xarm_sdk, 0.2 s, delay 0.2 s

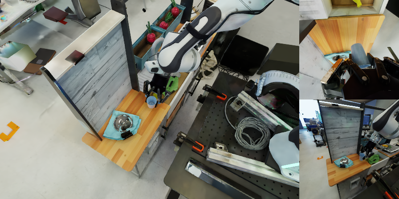R 552 36 84, 0 54 -84, -100 -2 -1, 47. Camera 316 408 848, 29 -43 -86, -83 -55 0
arm.set_servo_cartesian([551.8, 35.7, 83.6, -179.1, 32.9, -88.6])
arm.set_gripper_position(477)

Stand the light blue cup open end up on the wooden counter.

arm.set_servo_cartesian([549.7, 52.4, 41.3, -180.1, 42.9, -90.1])
arm.set_gripper_position(77)
